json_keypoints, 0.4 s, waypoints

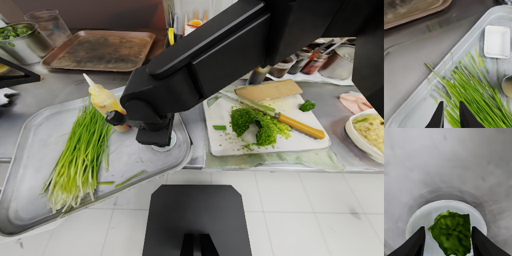R 369 112 26, 2 4 -100, 100 -4 1, 45. L 456 395 163, 60 -27 -75, -43 -90 -1, 15. Base. Camera 218 27 340, 50 0 -86, 0 -100 0
{"right": {"points": [367.2, 107.1, 145.6, 336.4, 113.2, 25.3, 401.8, 110.3, 26.2]}, "left": {"points": [384.5, 428.1, 252.8, 449.1, 379.7, 162.3, 463.9, 411.1, 162.8]}, "base": [0.0, 0.0, 0.000]}

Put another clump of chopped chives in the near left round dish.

{"right": {"points": [362.8, 109.3, 155.6, 331.8, 115.1, 35.1, 398.4, 112.3, 36.3]}, "left": {"points": [384.0, 429.2, 252.1, 448.1, 380.1, 161.5, 463.5, 412.4, 161.9]}}
